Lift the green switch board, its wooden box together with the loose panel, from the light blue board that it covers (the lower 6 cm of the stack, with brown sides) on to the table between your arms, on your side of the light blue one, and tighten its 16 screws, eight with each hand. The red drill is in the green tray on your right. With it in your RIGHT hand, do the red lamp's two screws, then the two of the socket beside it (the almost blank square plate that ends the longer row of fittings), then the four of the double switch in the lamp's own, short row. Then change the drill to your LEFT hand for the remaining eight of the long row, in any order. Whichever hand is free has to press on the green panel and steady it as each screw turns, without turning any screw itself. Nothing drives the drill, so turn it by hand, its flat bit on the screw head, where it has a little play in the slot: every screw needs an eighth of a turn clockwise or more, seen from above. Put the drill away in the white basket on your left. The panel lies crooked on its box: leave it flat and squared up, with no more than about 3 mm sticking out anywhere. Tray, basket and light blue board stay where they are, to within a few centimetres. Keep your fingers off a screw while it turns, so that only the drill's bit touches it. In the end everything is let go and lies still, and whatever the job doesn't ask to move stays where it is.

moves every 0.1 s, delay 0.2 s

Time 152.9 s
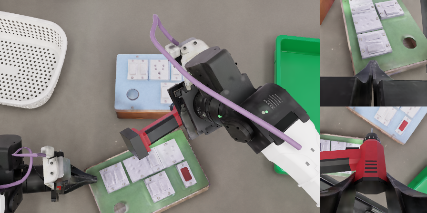C567 R523680325467577555580492559044 L471723298597522514514497401000

R532446584572489469490 L496514497493497505500
R539443575570493465490 L496514497493497505500
R548444561566499460490 L496514497493497505500
R556445549564503457490 L496514497493497505500
R559453534558507456490 L496514497493497505500
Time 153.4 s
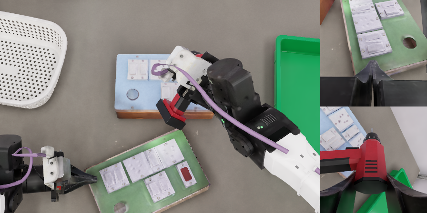C567 R534686347473552581552437558044 L471723298597522514514497401000

R560461522553510456490 L496514497493497505500
R555480512543513461490 L496514497493496505500
R547497505534514467490 L496514497493497505500
R531506502526512479490 L496514497493496505500
R520518499517509488490 L495514497494496505500
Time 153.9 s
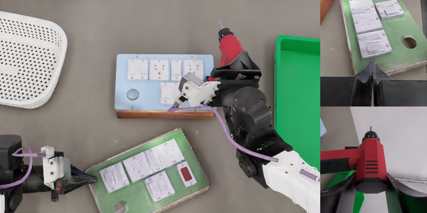C567 R550689356487520597512403521044 L471723298597522514514497401000

R516528497510508493490 L496514497493497505500
R513515498512507499490 L495514497494496505500
R510501499514505502490 L496514497493497505500
R510506498510505501490 L496514497493497505500
R509507496506504500490 L496514497493497505500
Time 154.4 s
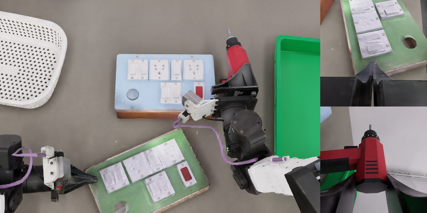C567 R554702357494508599498400508044 L471723298597522514514497401000

R509508496504504500490 L496514497493497505500
R509507496501504499490 L496514497493496505500
R509507496500504499490 L496514497493497505500
R509506496499504499490 L496514497493496505500
R509506496499504499490 L495514497493496505500
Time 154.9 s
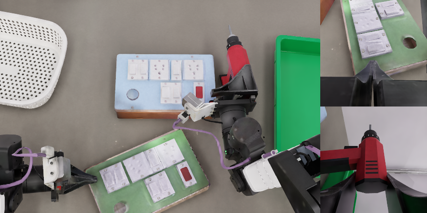C567 R554703357494502600499400502044 L471723298597522514514497401000

R509506496499504499490 L495514497493496505500
R509506496499504499490 L495514497494496505500
R508506497499504499490 L496514497493497505500
R508506498499504498490 L496514497493497505500
R507505499499504498490 L496514497493497505500
R506505499498503498490 L496514497493497505500
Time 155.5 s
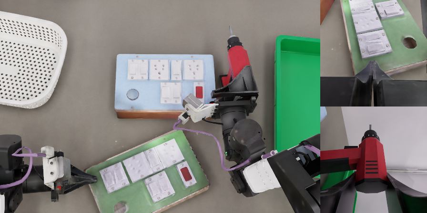C567 R555703356494501600499400501044 L471723298597522514514497401000

R505505499498503499490 L496514497493497505500
R504505499498502499490 L496514497493496505500
R503505500 L496514497493497505500
R501505500 L496514497493497505500
R501505500 L495514497493496505500
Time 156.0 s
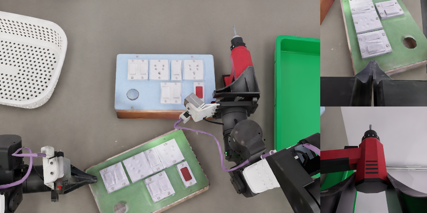C567 R556703356497500600499400500044 L471723298597522514514497401000

R500505500 L496514497493496505500
R500504500 L496514497493497505500
R500504500 L496514497493497505500
R499504500 L495514497493496505500
R499504500 L496514497493496505500
R500504500 L496514497493497505500
R500504500 L496514497493497505500
R499504500 L495514497493496505500
R500504500 L496514497493496505500
R500504500 L496514497493497505500
R499502499500500498490 L496514497493497505500
R498499498501500498490 L495514497493496505500
R498499498501500498537 L496514497493497505500
R498499498501500498537 L496514497493497505500
R498499498501500498535 L496514497493497505500
R493486501506498502500 L496514497493497505500
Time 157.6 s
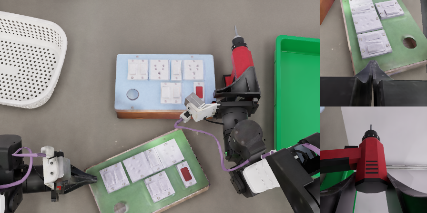C567 R558707355500505600495400505077 L471723298597522514514497401000

R492480502508497504500 L496514497493497505500
R491480502508497505500 L496514497493496505500
R492480502508497505500 L496514497493497505500
R491480502507497505500 L496514497493497505500
R492479502506497504500 L495514497493496505500
R493479498505497504500 L496510498494497504500
R494480493504497504500 L496506498495497504500
R495480481501497504500 L497496501496498503500
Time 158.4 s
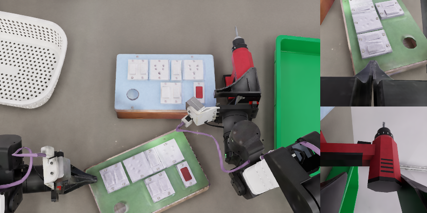C567 R558708355501507600493400507081 L471723298597522514514497401000

R496485469497498503500 L498485504498498502500
R498486458492498502500 L502476517498495504540
R501486454489500502500 L507468529498493506540
R508487456486501503500 L519462553497485507540
R515493459483503503500 L528460569494478508540
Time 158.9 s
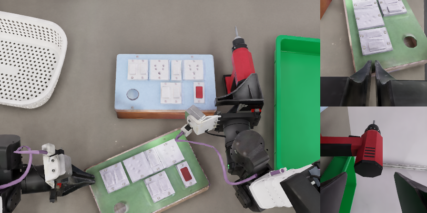C567 R556699344497508600496400508081 L470722300594529518521494402037

R534506471478506510500 L538461580490467503539
R550518480473509516500 L544461588489458499526
R566528479468513526500 L553456588490452489500
R572528475467515536500 L560450587492449482500
R560529456467517547500 L567444580495448472500
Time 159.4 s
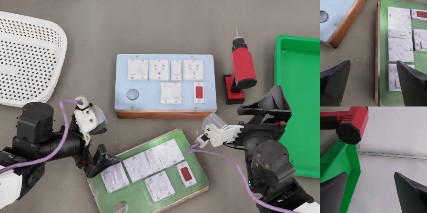C567 R571692334505523597514403522081 L485715322580545540551484416079

R548533440467518554500 L571440574497447464500
R523538424467519559500 L574438561499449456500
R507540414468522563500 L575437552500451450500
R484536412471523564500 L572437538502454445500
R470530414473524564500 L570437528503456441500
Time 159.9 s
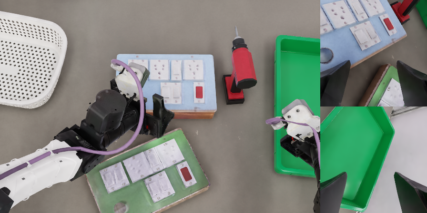C567 R596695318514550586565431530081 L509711340559539571580462454079

R462521433479519554500 L563440514504459438500
R460513449484514544500 L559444503504461436500
R465508470489507529500 L551451492505463435500
R474502483494502519500 L545458485505465434500
R483498491498500511500 L540467487506468440500
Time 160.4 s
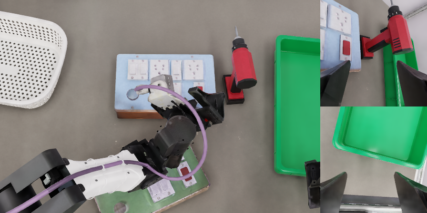C567 R592704292498574567599491513081 L538705342530516594558419495079

R489495496500499507500 L536474491507470447500
R491494498501499505500 L531478505507474459500
R493494499501499504500 L527483513506477470500
R495494500501499503500 L519484515504483480500
R497497500 L514486512503488487500
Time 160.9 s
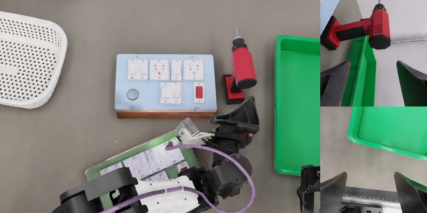C567 R588704290493576565599498512081 L553705337504503600515401502079

R498499500 L508487507502494493500
L506488503502498495500
L506488501502500496500
L507487501502501496500
L508487501502502496500
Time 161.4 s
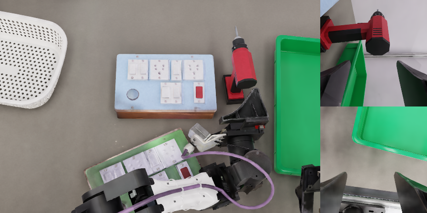C567 R587703290491575566599501513081 L556704341489501599504400501079

L508487500502503496500
L508487500502503496500
L506490500501502497500
L505492500
L504496499
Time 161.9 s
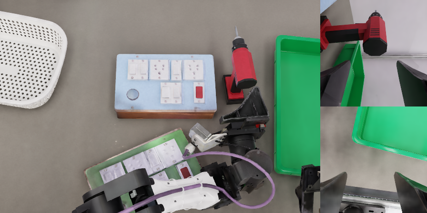C567 R587703290491575566599501513081 L556702342489500599501400500079

L503500499
L502501499
L501501499
hold
hold
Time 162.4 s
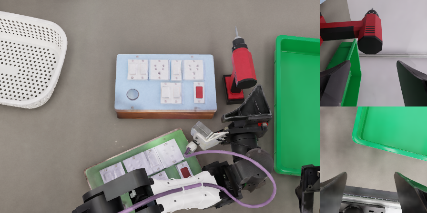C567 R587703290491575566599501513081 L557701342490500600500400500079

hold
hold
hold
hold
L500499502
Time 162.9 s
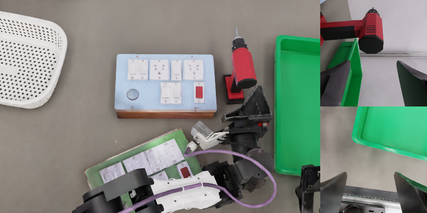C567 R587703290491575566599501513081 L558701342491500600501400500079

L500500505500499500500
L499500513500498500500
L499500520500496500500
L498501526500496499500
L496506529500496500500
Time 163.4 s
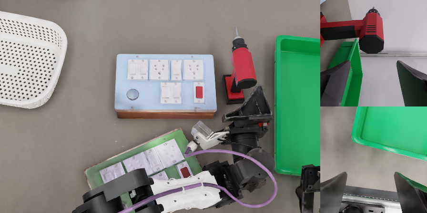C567 R587703290491575566599501512081 L559700342490500600501400500079

L493511529500497502500
L494510522500497502500
L496508518
L498505514
L498503515
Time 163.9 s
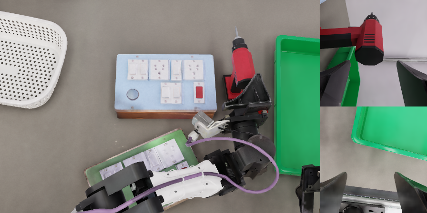C567 R587703290491575566599501512081 L558701349487500599500400500079

L497505516
L495506518
L495507517
L496508514
L497508511
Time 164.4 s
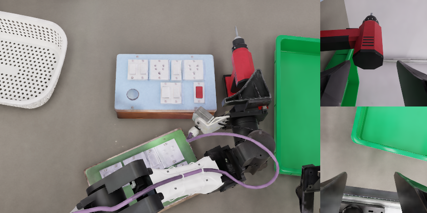C567 R588703290492575566599500512081 L558701352488500599499400500079

L498507509
L497506508
L497505508
L497504508
L497504508
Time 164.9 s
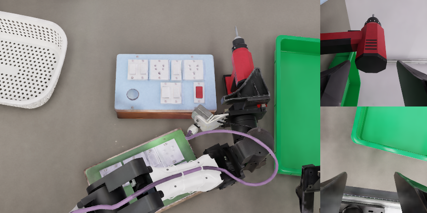C567 R588703290492575566599500512081 L558702353488500599500400500079

L497504507
L497503505
L498502503
L500499500
L501498499
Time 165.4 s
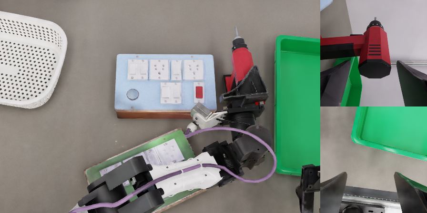C567 R588703290492575566599500512081 L557703355486500599501400500079

L501498499
L501498499
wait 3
L501499499500501499460
L501499499500501499460
L501499499500500499460
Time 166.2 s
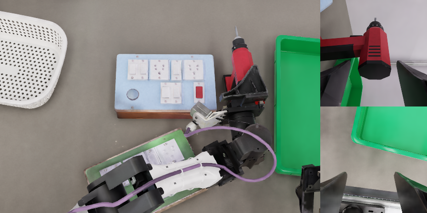C567 R588703290491575566599500512081 L557703355486500599501400500074

L500502499499500501460
L500502499499500501460
L499502500499500501460
L499496500500500500490
L499491500500500499490
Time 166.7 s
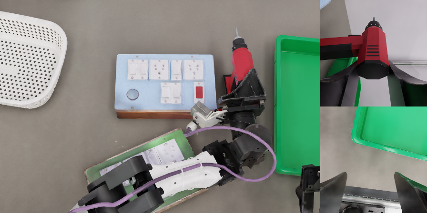C567 R588703290491575566599500512081 L557703355487500599500400500044

L497475499501500497490
L496460499503500494490
L497443499503502497490
L497425499503503499490
L499415499501508511490
L501406499500512520490
L501407497498517531490
L498415496496520539490
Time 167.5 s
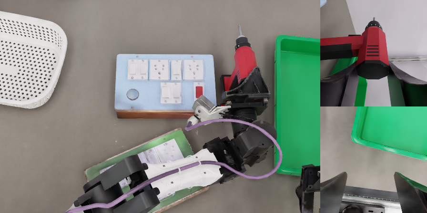C567 R588703290491575566599500512081 L559698355493503600518402504044

L492430493495523546490
L487441489494525550490
R496501506502496500460 L481448483494528551490
R492502512503492501460 L475447479495530550490
R479505526508480502460 L467445473495532548490
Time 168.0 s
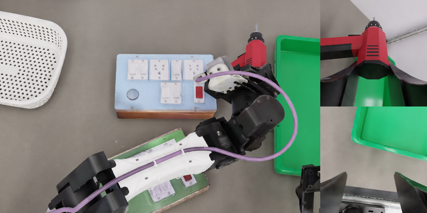C567 R588703290491575566599500512070 L559690351516522596573432503044

R467505538513470504460 L461443470496534546490
R449507546519457506462 L452443465496536544490
R437505549524450507480 L447446462495539542490
R426501541529446508500 L440450457494541541490
R419496533533444510500 L436454454492543539490
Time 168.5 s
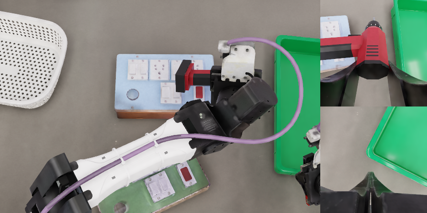C567 R578709299468570564591504540000 L547691340529553580596483476044

R416492517535444513500 L431458449490546536490
R414491505535443515500 L428462445487548534490
R419491489534446517500 L427465442484549530490
R423490478534447519500 L427467441482549527490
R440490475529457518500 L437475449482543522490
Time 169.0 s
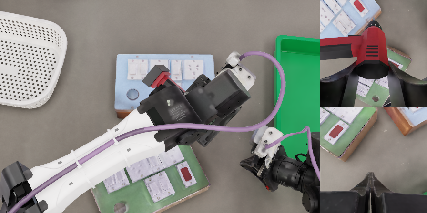C567 R548716305423547542546497589000 L523689320527585546569516430044

R453491475525464517500 L447482456482537518490
R472491485520477513500 L466490473487527512490
R483492491515485510500 L481497487491518508490
R492491497511491507500 L493499498496511504490
R494491498507494505500 L500501505499506502490
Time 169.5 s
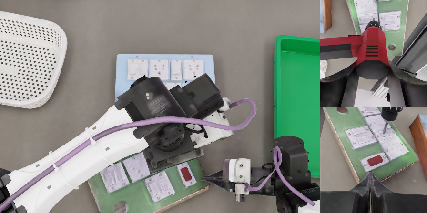C567 R529718297404525510505478597000 L502687301511599507527504404044

R496493497504495503500 L502500508502504500490
R497495496502496502500 L501497508503502499490
R497497495501496502500 L500493508504502498490
R497497495501497502500 L500492508504501497490
R498497496500497502500 L500492508504501497490
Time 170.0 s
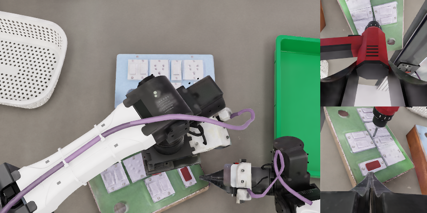C567 R528717297403522509503472596000 L502690300508600503522501402044

R498498497 L500492508504501498490
L501492507504501498490
L501492506504501498490
L501495504503501498490
L499497502
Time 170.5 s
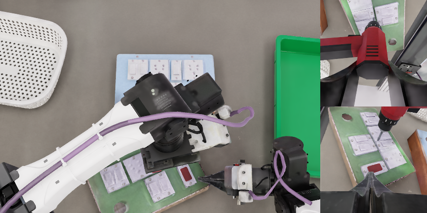C567 R528716296402520507500471596000 L502689301509600504521502402044

L499498502
L499498502
L499498501
L499498501
L498498500
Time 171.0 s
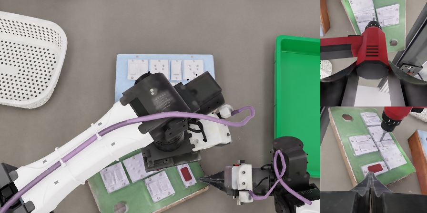C567 R528716296402520506500472596000 L502688302510599505520503402044

L498498499
L498499499
hold
hold
hold
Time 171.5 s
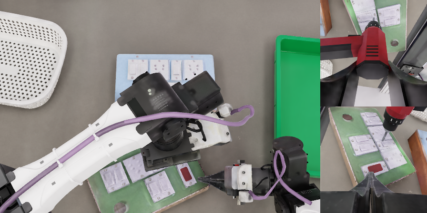C567 R528716296402520506500472596000 L502688302511599506521504402044

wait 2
R501503502 L502502500
R501507503 L503504499
R502514503500500499500 L505506499499500501490
R504518503500499499500 L506507499
R504514502 L505506499
R504513500500500499500 L505506499
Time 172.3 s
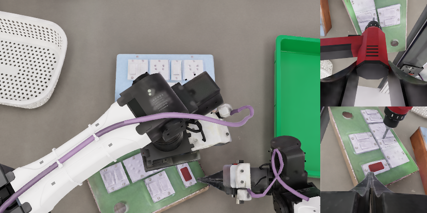C567 R528719296402521506500474597000 L502688302511599506521504402044

R504510500500501499500 L505506499
R505510499500502499500 L505506499
R505511499498502498500 L505506499
R506513498497503497500 L504506499
R507516497495503496500 L504505500
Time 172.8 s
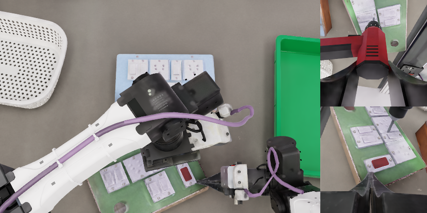C567 R528723296403522504498475597000 L502688302511599506521504402044

R507518497495504495500 L504505500
R508520496494505494500 L503504500
R508521495493505494500 L503501500
R508521495492505494500 L502497499
R508521495492505494500 L501496499
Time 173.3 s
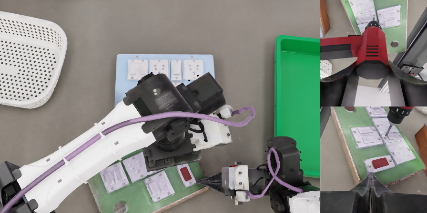C567 R528723296402521503498473596000 L503690303509600505521503402044

R509521494491505493500 L501497499
R509521494491506493500 L500497499
R509521494491506493500 L500498499
R509521495491506493500 L499498499
R509521494491506493500
R509521494491506493500
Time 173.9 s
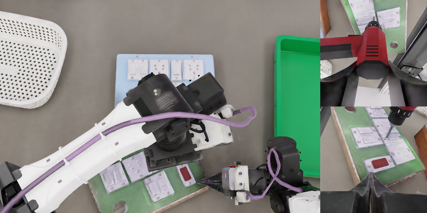C567 R527723296402520503497473596000 L503690303510599505521503402044

R509520495491506493500
R509520495491506493500
R509520495491506493500
R509520495491506493500
R509520495491506493500
R509520495491506493500 L500501500500501501490
R509520495491506493500 L500504500499501502490
R509520495491506493500 L500506500
R509520495491506493500 L501509501498501503490
R509520495491506493500 L501511501498501504490
R509520495491506493500 L501513501498501504490
R509520495491506493500 L502516501497501505490
R509520495491506493500 L502517501497501505490
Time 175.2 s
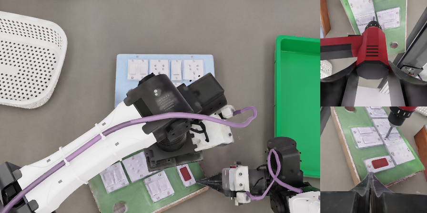C567 R527723296402520503497472596000 L503690303509599505521503402044

R509520495491506493500 L501516501497501505490
R509520495491506493500 L501513501498501504490
R509520495491506493500 L500512501498500504490
R509520495491506493500 L500512501498500504490
R509520495491506493500 L500512501498501504490
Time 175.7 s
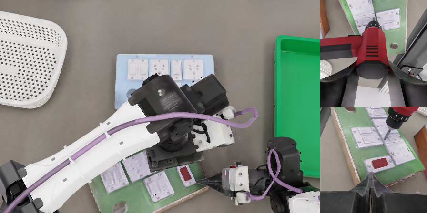C567 R527723296402520503497472596000 L504691303508600504521502402044

R509520495491506493500 L500512501498501504490
R509520495491506493500 L500511501498501504490
R509520495491506493500 L500511501498500504490
R509520495491506493500 L500511501498500503490
R509520495491506493500 L500511500498500503490
R509520495491506493500 L500511500498500503490
R509520495491506493500 L500511500498500503490
R509520495491506493500 L498502500500500501490
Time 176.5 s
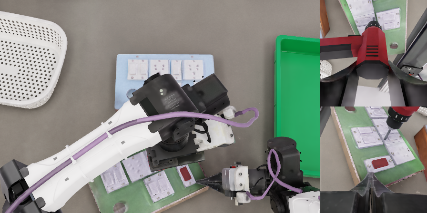C567 R527723296402520503497472596000 L504691303508600504521502402044

R509520495491506493500 L497492499501500498490
R509520495491506493500 L495491499
R509520495491506493500 L494489499502500497490
R509520495491506493500 L494490499
R509520495491506493500 L494490499
R509520495491506493500 L494490499
R509520495491506493500 L494490499
R509520495491506493500 L494490499
R509520495491506493500 L495490499
R509520495491506493500 L496490499
R509520495491506493500 L496491499
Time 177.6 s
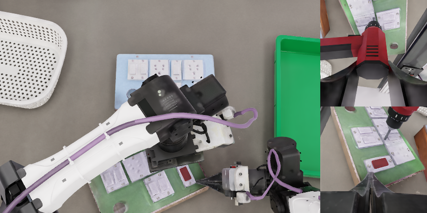C567 R527723296402520503497472596000 L504691303509600505521503402044

R509520495491506493500 L497492499
R509520495491506493500 L498495499
R509520495491506493500
R509520495491506493500
R509520495491506493500 L501501501
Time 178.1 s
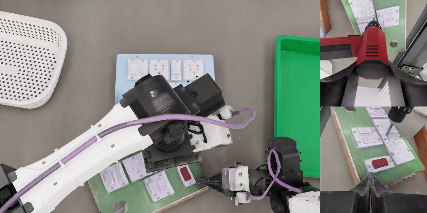C567 R527723296402520503497472596000 L502689302510599506520503402044

R509520495491506493500 L501501501
R509520495491506493500 L501501501
R509520495491506493500
R509520495491506493500 L501501501
R509520495491506493500
R509520495491506493500
R509520495491506493500
R509520495491506493500
R509520495491506493500
R509520495491506493500
R509520495491506493500
R509520495491506493500
R509520495491506493500
R509520495491506493500
R509520495491506493500
R509520495491506493500
R509520495491506493500 L501502501
R509520495491506493500 L501502501
R509520495491506493500 L501503502
R509520495491506493500 L501504502
R509520495491506493500 L501504502
R509520495491506493500 L501503501
R509520495491506493500 L501503501
R509520495491506493500 L500504500
R509520495491506493500 L500503500
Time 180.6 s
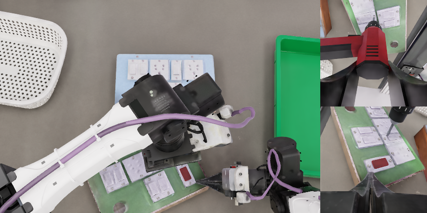C567 R527723296402520503497472596000 L503689302511599506520504402044

R509520495491506493500 L500503500
R509520495491506493500 L499503500
R509520495491506493500 L499503500
R509520495491506493500 L499502499
R509520495491506493500
R509520495491506493500
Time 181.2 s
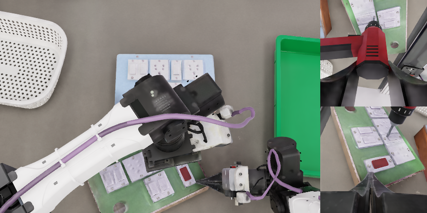C567 R527723296402520503497472596000 L503689302510599506520504402044

R509520495491506493500
R509520495491506493500
R509520495491506493500
R509520495491506493500 L501503500499500502490
R509520495491506493500 L501505500
R509520495491506493500 L501508500498500503490
R509520495491506493500 L501508500498500503490
R509520495491506493500 L501508500498500503490
R509520495491506493500 L502510500498500503490
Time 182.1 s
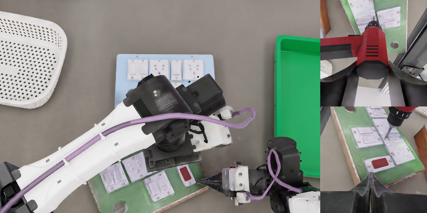C567 R527723296402520503497472596000 L503691303509599505520503402044

R509520495491506493500 L502512501498500504490
R509520495491506493500 L502515501497500505490
R509520495491506493500 L502514501497500505490
R509520495491506493500 L502514501497500504490
R509520495491506493500 L502514501497500504490
R509520495491506493500 L502514500497500504490
R509520495491506493500 L502514501497500504490
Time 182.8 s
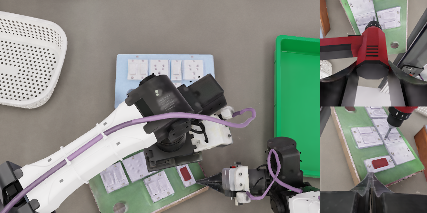C567 R527723296402520503497472596000 L503691303509600505520503402044

R509520495491506493500 L502514501497500504490
R509520495491506493500 L502514500497500504490
R509520495491506493500 L501514500498500504490
R509520495491506493500 L501514500498500504490
R509520495491506493500 L502514501498510504490
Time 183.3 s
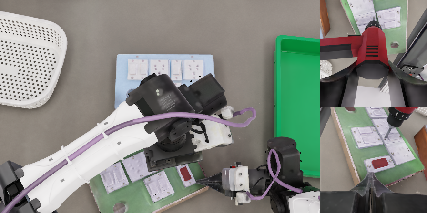C567 R527723296402520503497472596000 L503691303508600505520503402044

R509520495491506493500 L502514501499521505490
R509520495491506493500 L502514502500543507490
R509520495491506493500 L502514504501561508490
R509520495491506493500 L503514505502574509490
R509520495491506493500 L503514506502581509490
R509520495491506493500 L504514507501584509490
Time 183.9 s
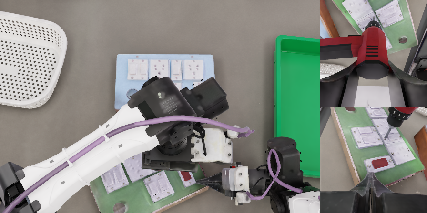C567 R527723296402520503497472596000 L503691303507600502476504403044

R509520495491506493500 L505514508501586508490
R509520495491506493500 L506514507501582508490
R509520495491506493500 L506514507500577507490
R509520495491506493500 L503499504503555502490
R509520495491506493500 L499485502505535498490
